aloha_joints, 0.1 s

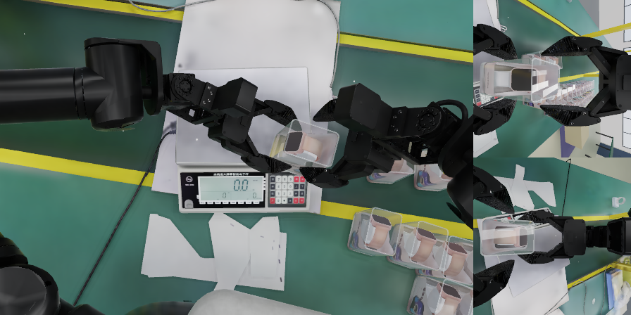R joints 76 -144 -79 -110 -64 37 40, 389 51 291, -13 57 -81, 97 23 0, 86. L joints 118 106 100 -125 57 16 -25, 386 67 239, 19 -84 -51, -97 -22 0, 66. Camera 177 69 1008, 18 10 -98, 49 -87 0
[2.068, 1.842, 1.738, -2.173, 0.995, 0.277, -0.431, 0.72, 1.325, -2.515, -1.383, -1.918, -1.119, 0.651, 0.696, 0.93]

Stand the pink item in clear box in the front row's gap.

[2.067, 1.841, 1.738, -2.176, 0.996, 0.279, -0.429, 0.27, 1.325, -2.515, -1.383, -1.918, -1.119, 0.651, 0.696, 0.50]
